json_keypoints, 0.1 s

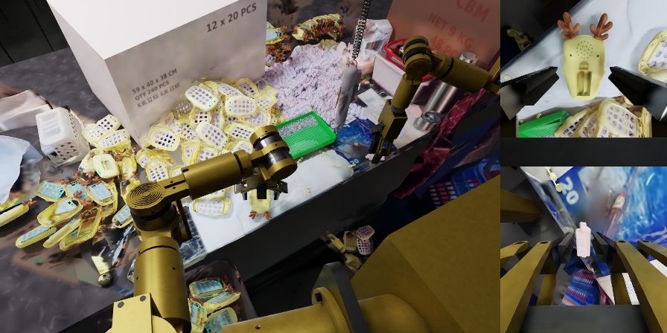R 396 -351 10, -1 0 -100, 90 -44 -1, 32. L 421 87 22, 16 -9 -98, 45 89 -1, 83. Camera -33 356 927, 52 -26 -81, -46 -89 0
{"right": {"points": [396.6, -351.5, 130.4, 372.6, -339.5, 10.6, 419.1, -362.5, 10.2]}, "left": {"points": [402.1, 97.0, 140.5, 444.1, 132.8, 22.1, 397.8, 40.9, 22.7]}}

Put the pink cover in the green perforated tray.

{"right": {"points": [396.8, -351.6, 130.5, 376.6, -341.5, 10.7, 415.3, -360.5, 10.3]}, "left": {"points": [402.4, 96.8, 140.6, 444.4, 133.2, 22.3, 397.7, 40.4, 22.8]}}
